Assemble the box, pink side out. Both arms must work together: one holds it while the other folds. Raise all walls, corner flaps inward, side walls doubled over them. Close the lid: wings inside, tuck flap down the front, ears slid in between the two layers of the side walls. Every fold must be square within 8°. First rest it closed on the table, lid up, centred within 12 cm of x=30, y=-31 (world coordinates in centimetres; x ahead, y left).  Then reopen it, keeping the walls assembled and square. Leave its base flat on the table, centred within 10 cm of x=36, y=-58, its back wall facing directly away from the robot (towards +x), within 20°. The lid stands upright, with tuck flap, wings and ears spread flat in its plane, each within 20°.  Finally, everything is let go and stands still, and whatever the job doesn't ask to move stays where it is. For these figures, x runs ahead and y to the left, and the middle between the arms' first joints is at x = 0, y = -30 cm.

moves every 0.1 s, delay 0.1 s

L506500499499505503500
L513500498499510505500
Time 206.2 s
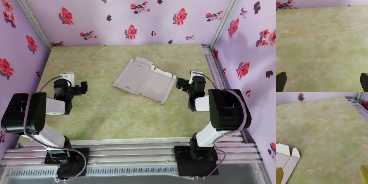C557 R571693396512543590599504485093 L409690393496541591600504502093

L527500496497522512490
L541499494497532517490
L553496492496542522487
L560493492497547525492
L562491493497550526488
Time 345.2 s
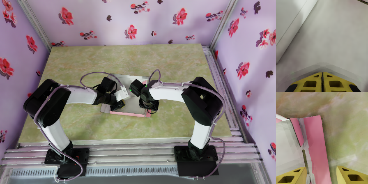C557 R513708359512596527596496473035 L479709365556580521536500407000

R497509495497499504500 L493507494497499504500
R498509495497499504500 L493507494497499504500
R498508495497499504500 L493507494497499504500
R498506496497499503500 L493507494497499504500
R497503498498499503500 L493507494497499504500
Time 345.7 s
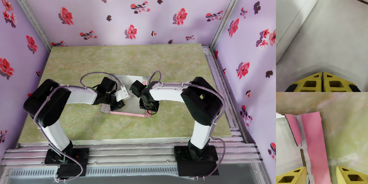C557 R513710358510596525596497473035 L479709365556580521536500407000

R497501500 L493507494497499504500
L493507494497499504500
L493507494497499504500
L493507494497499504500
L493507494497499504500
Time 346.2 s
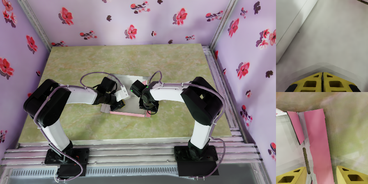C557 R512710358507597524596499474035 L479709365556580521536500407000

R501501500 L492508494497499504500
R502502501 L493507494497499504500
R502504502 L493508494497499504500
R501506503 L493507494497499504500
R500507502 L493507494497499504500
R499508501 L493507494497499503500
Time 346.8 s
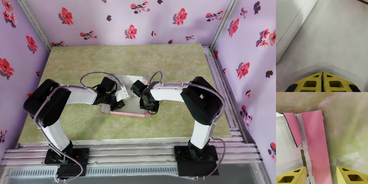C557 R513711358507597524596499474035 L479709365556580521536500407000

R500506500 L493508494497499504500
R499504501 L493507494497499504500
R499504501 L493508494497499504500
R499504501 L493507494497499503500
R499504501 L493507494497499504500
R499504501 L493507494497499504500
R500504500 L493507494497499504500
R500504500500500499492 L493507494497499503500
R500504500500500499492 L493507494497499504500
R501504499 L493507494497499504500
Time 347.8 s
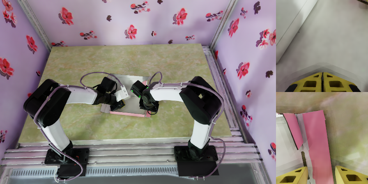C557 R512712359506597524597500474030 L479709365556580521536500407000

R502504499 L493507494497499504500
R502504499 L493507495497499504500
R502504499 L493507494497499504500
R502504499499500498494 L493507494497499503500
R502504499499500498494 L493508494497499504500
R502504499500500498495 L493507494497499504500
R501504499 L493507494497499503500
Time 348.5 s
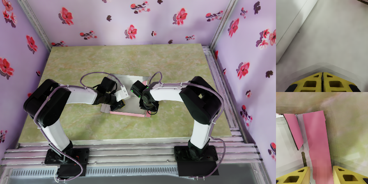C557 R513712359507597524597500474026 L479709365556580521536500407000

R501504499 L493507494497499504500
R501504499 L493507494497499504500
R501504499499500499505 L493508494497499504500
R502504499 L493507494497499504500
R501504499 L493507494497499504500
R501504499 L493507494497499504500
R501504499 L493507494497499504500
R501504499 L493507494497499504500
R501504499 L493507494497499503500
R501504499 L493507494497499504500
R501504499 L493507494497499504500
R501504499 L493507494497499503500
R501504499 L493507494497499504500
R501504499 L493507494497499504500
R501504499 L493507494497499503500
R501504499 L493507494497499504500
R501504499 L493508494497499504500
R501504499 L493507494497499504500
R501504499 L493507494497499504500
R501504499 L493507494497499503500
R501504499 L493507494497499503500
R501504499 L493507494497499504500
R501504499 L493507494497499504500
R501504499 L493507494497499504500
R501504499 L493507494497499504500
R501504499 L493507494497499504500
R501504499 L493507494497499504500
R501503499 L493507494497499504500
R501503499 L493507494497499504500
R501502500 L493507494497499504500
R501502500500501501500 L493507494497499504500
R500501500500501504500 L493507494497499503500
R500500500501501507500 L493507494497499504500
R500499500501501511500 L493507494497499504500
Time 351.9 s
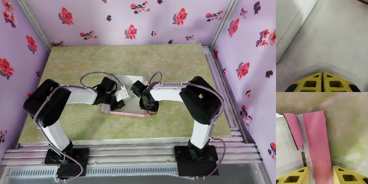C557 R513712359505597525597501474026 L479709365556580521536500407000

R500498500501501514500 L493507494497499504500
R500497500501501516500 L493507494497499504500
R500497500501501516500 L493508494497499504500
R499497500501501516500 L493507494497499504500
R499497500501501515500 L493508494497499504500
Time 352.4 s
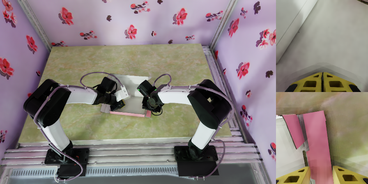C557 R513711359488596527595519475026 L479709365556580521536500407000

R499496500501501516500 L493508494497499504500
R499496500501501516500 L493508494497499504500
R499496500502501516500 L493507494497499503500
R499496500502501516500 L493507494497499504500
R499496500502501516500 L493507494497499504500
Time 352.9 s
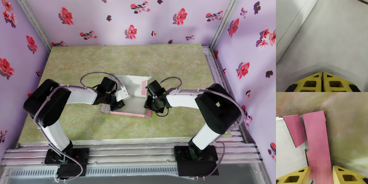C557 R513711359472592528591535476026 L479709365556580521536500407000

R498495500501501515500 L493508494497499504500
R498495500501501515500 L493507494497499503500
R498495500501501515500 L493507494497499504500
R498495500501502513500 L493507494497499504500
R498495500501502511500 L493507494497499504500
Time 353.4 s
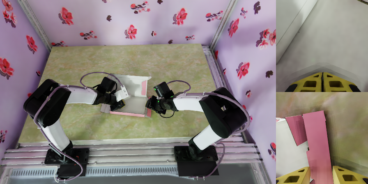C557 R513710359457585530583551477026 L479709365556580521536500407000

R498496500500502508500 L493508494497499503500
R498496500500502505500 L492508494497499504500
R497496500500502503500 L493507494497499503500
R498497500500502502500 L493507494497499503500
R498497500500502502500 L493507494497499504500
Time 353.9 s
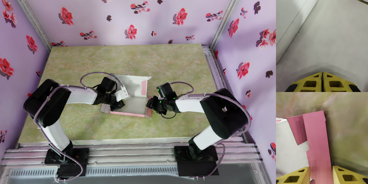C557 R513710359452582531580555477026 L479709365556580521536500407000

R498497501500502502500 L493507494497499503500
R498497501500502502500 L493507494497499503500
R498497500500502502500 L493507494497499504500
R498497501500502502500 L493507494497499504500
R498497500500502502500 L493507494497499503500
R498497500500502502500 L493507494497499503500
R498497500500502502500 L493507494497499504500
R498497500500502502500 L493507494496499503500
R498496500500502503500 L493507494497499503500
R499495500500502503500 L493507494497499503500
R499494500500502504500 L493507494497499503500
R499492500500502505500 L493507494497499504500
R499490500500502505500 L493507494497499503500
R499488500500502505500 L493507494497499503500
R498487500500502503500 L493507494496499503500
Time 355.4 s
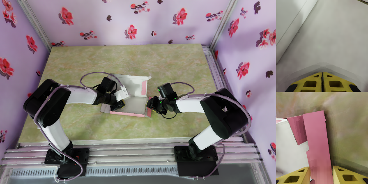C557 R513710359450581531579557477026 L479709365556580521536500407000

R497485500500502503500 L493507494497499504500
R496483501500502500500 L493507494497499504500
R494482501499502498500 L493507494497499503500
R494481502499503495500 L493507494497499503500
R493480502499503493500 L493507494497499504500
R492480503499503492500 L493507494497499503500
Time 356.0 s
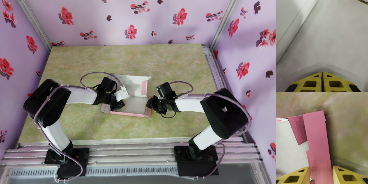C557 R513709359454584530582553477026 L479709365556580521536500407000

R491480503499503492500 L493507494496499503500
R490481503499503492500 L493507494497499504500
R490483503499503492500 L493507494497499503500
R489484504499503493500 L493507494497499503500
R488484504499503494500 L493507494497499503500
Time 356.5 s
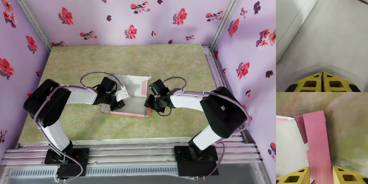C557 R512708359467590529589540476026 L479709365556580521536500407000

R487483504500503496500 L493507494496499504500
R485483504500503497500 L493507494497499504500
R484482504501503499500 L493507494497499503500
R483482505501503500500 L493507494497499503500
R483482505501503501500 L493507494497499503500
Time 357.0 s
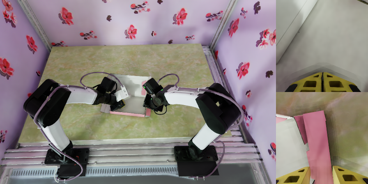C557 R512708359479594527593527475026 L479709365556580521536500407000

R482482505501503502500 L493507494497499504500
R482482505501503504500 L493507494497499503500
R482481505502503506500 L493507494497499503500
R482481505502503508500 L493507494497499503500
R482481505502503508500 L493507494497499503500
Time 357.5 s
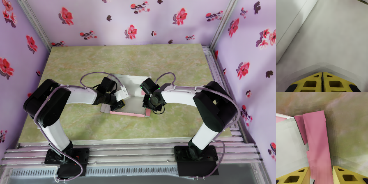C557 R512708359485595526594522475025 L479709365556580521536500407000

R482481505502503508500 L493507494497499503500
R483483505502502508500 L493507494497499503500
R485486504502502508500 L493507494496499503500
R488489504502502507500 L493507494496499504500
R489490504502502507500 L493507494497499503500
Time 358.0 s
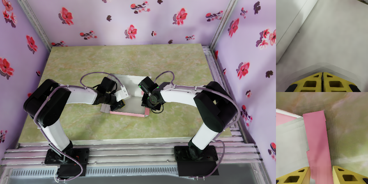C557 R510706359484595526594522475025 L479709365556580521536500407000

R490491504502502507500 L493507494497499503500
R492493504501502506500 L493507494497499503500
R495495503501502505500 L493507494496499503500
R498496503501502504500 L493507494497499503500
R503498502 L493507494497499504500
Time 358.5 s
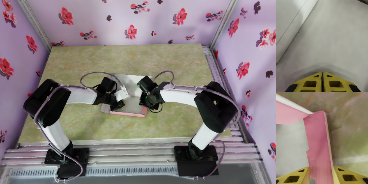C557 R506704359479594527592528474025 L479709365556580521536500407000

R504498502 L493507494497499504500
R504498501 L493507494497499504500
R504499501 L492508494497499504500
R504499500 L492508494497499504500
R504499500 L493507494497499504500
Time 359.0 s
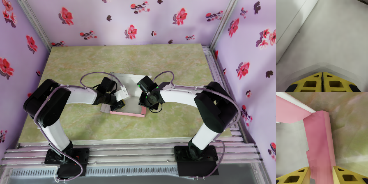C557 R506704359477594527592530474025 L479709365556580521536500407000

R504499500 L493507494497499504500
R504499500 L492507494497499504500
R503499500 L493507494497499504500
R503499500 L493507494497499504500
R503499500 L492507494497499504500
R502499500 L492508494497499504500
R502499500 L493507494497499504500
R502499500 L493507494497499504500
R502499500 L493507494497499504500
L492507494497499504500
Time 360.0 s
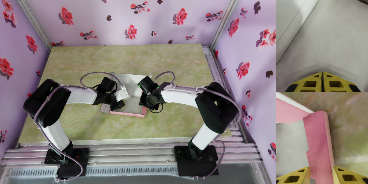C557 R506704359477594527592530474025 L479709365556580521536500407000

L492507494497499504500
L492507494497499504500
L492507494497499504500
L493507494497499504500
L492507494497499504500
L492507494497499504500
R499499501 L492507494497499504500
R498499501 L492508494497499504500
R497499501 L493507494497499504500
R495499501 L492507494497499504500
R494499502 L492508494497499504500
R493499502 L492508494497499504500
R494499502501500500508 L492507494497499504500
R494499503 L492508494497499504500
R494499503501500500514 L493507494497499504500
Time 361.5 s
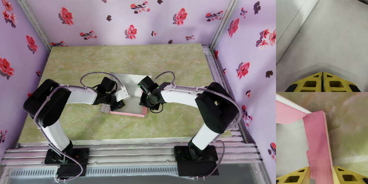C557 R507704359478594527592529473025 L479709365556580521536500407000

R494500503 L493507495497499504500
R493500503500500500496 L492507494497499504500
R494503500499500500491 L492507494497499504500
R495506498 L492507494497499504500
R497508497 L493507494497499504500
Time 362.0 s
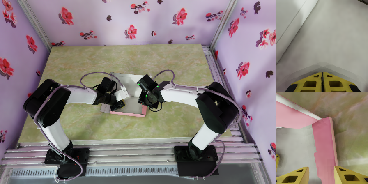C557 R505701361477593530591531474029 L479709365556580521536500407000

R497508497497500498506 L493507494497499504500
R497508497497499498506 L492507495497499504500
R497509497497499498500 L492507495497499504500
R500512495496499498500 L492507494497499504500
R500513494496499497500 L493507494497499504500
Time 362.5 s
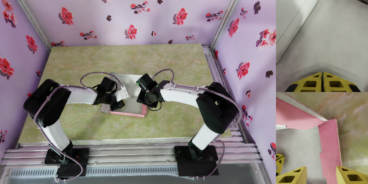C557 R504700362476592531591532474034 L479709365556580521536500407000

R500513494496499497500 L492507494497499504500
R501513494496499497500 L492507494497499504500
R501513495496500497500 L492507494497499504500
R501511496497500498500 L493507494497499504500
R501507496 L493507494497499504500
R501505497 L492507495497499504500
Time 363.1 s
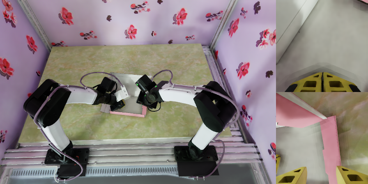C557 R504702361478593529592530474034 L479709365556580521536500407000

R501503498 L492507495497499504500
R502503498 L492507494497499504500
R502503498 L492508494497499504500
R501502498 L492507494497499504500
R501502498 L492507494497499504500
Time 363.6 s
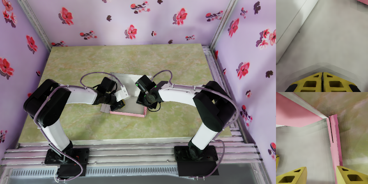C557 R504703361478593529592530474034 L479709365556580521536500407000

R501502498 L492507494497499504500
R501502498 L492507495497499504500
R501502498 L493508494497499504500
R501502498 L492507494497499504500
R501502499 L492507494497499504500
L492507494497499504500
L492507494497499504500
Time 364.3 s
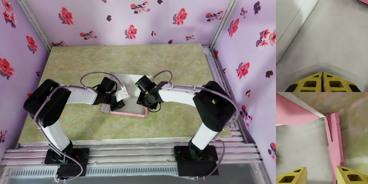C557 R504703360478594528592529474034 L479709365556580521536500407000

L492507495497499504500
L492508494497499504500
L492507494497499504500
R499497500 L493507494497499504500
R499495499 L492507494497499504500
R501493498 L492507495497499504500
R504490497 L492507494497499504500
R511491496500500500506 L492507495497499504500
R518491495500500500506 L492507494497499504500
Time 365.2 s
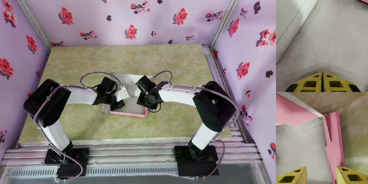C557 R505704360479594528592529473035 L479709365556580521536500407000

R518496495 L493507494497499504500
R515500498 L492507494497499504500
R507503500502498502500 L492507494497499504500
R499503503503498503500 L492507495497499504500
R490497508504498505500 L493507494497499504500
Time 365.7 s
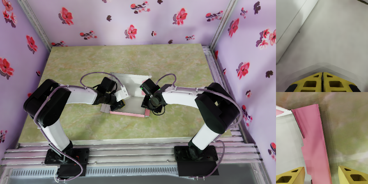C557 R512708357483595525593524471039 L479709365556580521536500407000

R486494509504498505500 L492507494497499504500
R482492509504498504500 L492507494497499504500
R479492509503498503500 L492507495497499504500
R477489510503499504500 L492507495497499504500
R476485512503499505500 L492507494497499504500
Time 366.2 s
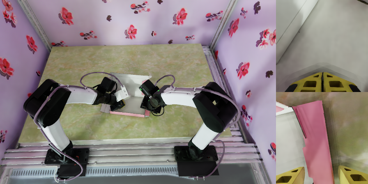C557 R509709357482595525593525473039 L479709365556580521536500407000

R481485511503500504500 L493507494497499504500
R485488509503500504500 L492507494497499504500
R489490506502500503500 L492507495497499504500
R492492506 L492507494497499504500
R492492506 L493507494497499504500
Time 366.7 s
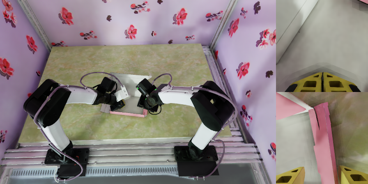C557 R506707358480594526593527473039 L479709365556580521536500407000

R492492506 L492507494497499504500
R492492506 L492508494497499504500
R493492506 L492507495497499504500
R495494504 L492507494497499504500
R497497502 L493507494497499504500
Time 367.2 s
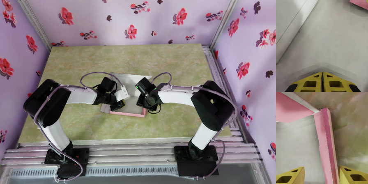C557 R504706360479594527592529473039 L479709365556580521536500407000

L492508494497499504500
L492507495497499504500
L492507494497499504500
L492507494497499504500
L493507495497499504500
R500500499 L492508494497499504500
R501501499 L493507494497499504500
R502502497501500498500 L492507494497499504500
R503503496502499496500 L492507495497499504500
R504504495505498492495 L492507495497499504500
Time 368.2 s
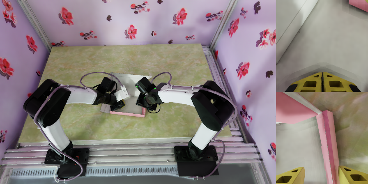C557 R504705360479594528592529474039 L479709365556580521536500407000

R504506495507498488495 L493507494497499504500
R504506495509497485495 L492507494497499504500
R504507496509497483500 L492507494497499504500
R505506497510497483500 L492507495497499504500
R505504499511497483500 L492507494497499504500
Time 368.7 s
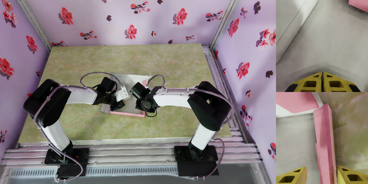C557 R504707358491593536597517480034 L479709365556580521536500407000

R505502500511497483500 L492507494497499504500
R506501502511498484500 L492507494497499504500
R507500503509499487494 L492507494497499504500
R507500503507500490494 L492507494497499504500
R508499503505501494490 L492507494497499504500
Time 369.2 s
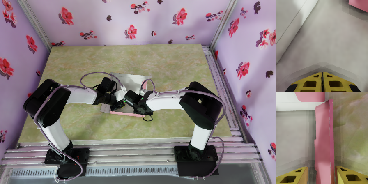C557 R505709357505589545599501486030 L479709365556580521536500407000

R508499503504501496492 L492507495497499504500
R508499503504501497488 L492507495497499504500
R507499503504501498492 L492507494497499504500
R507500504504501499491 L493507494497499504500
R506500504503501500494 L492507494497499504500
